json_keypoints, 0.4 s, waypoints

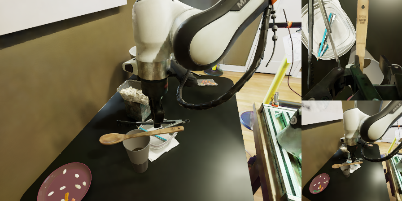R 501 212 245, -1 2 -100, -53 85 2, 39. Camera 358 562 604, 33 -74 -59, -92 -38 -5
{"arm": {"points": [502.9, 210.0, 365.4, 516.7, 186.9, 244.8, 485.8, 236.8, 246.0]}}

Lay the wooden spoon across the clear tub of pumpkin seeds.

{"arm": {"points": [511.9, 214.8, 349.0, 527.0, 190.1, 229.0, 496.5, 240.0, 229.1]}}
